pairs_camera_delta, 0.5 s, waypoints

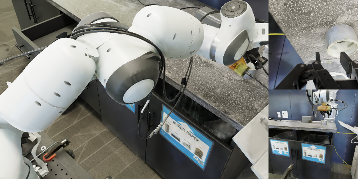R 448 -98 1028, 49 38 78, -52 -59 61, 42. Camera 752, 0 -71 -70

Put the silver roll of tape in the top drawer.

position x=+39 y=+9 z=+46 rotation rx=+2.4 ry=+2.5 rz=-3.0
